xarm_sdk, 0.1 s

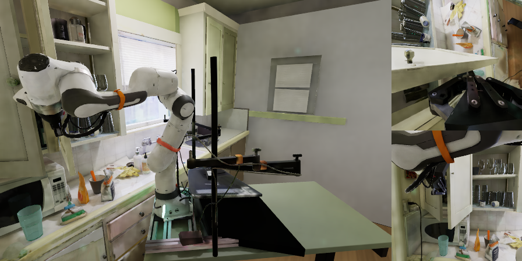R 387 208 526, 30 -64 -71, -47 54 -69, 0. Camera -94 1001 715, -7 -97 -23, -100 8 0
arm.set_servo_cartesian([387.0, 207.6, 526.3, -135.6, -8.1, -146.8])
arm.set_gripper_position(0)

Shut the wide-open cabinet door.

arm.set_servo_cartesian([346.9, 175.0, 532.7, -134.0, -10.6, -148.1])
arm.set_gripper_position(2)
